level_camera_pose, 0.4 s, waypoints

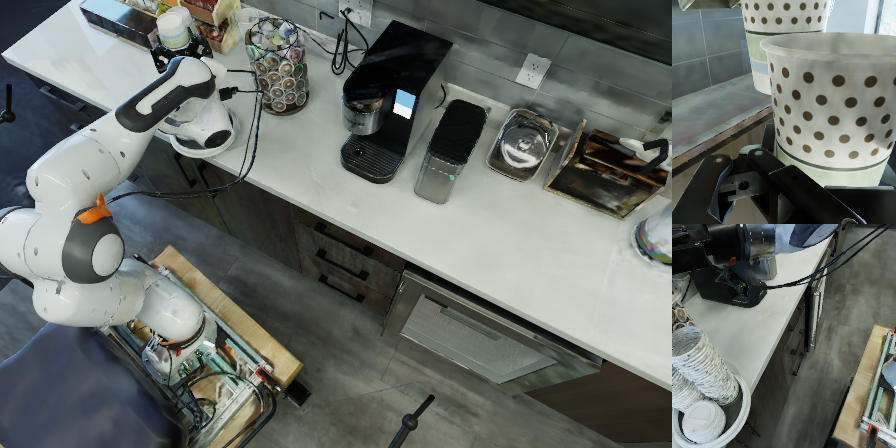R -411 757 944, -41 -10 91, -91 -2 -41, 76. Camera 1198, 1 89 46, 100 -1 0
R397689486459490591409498459076

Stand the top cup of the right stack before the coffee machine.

R412690478461492592415464461076
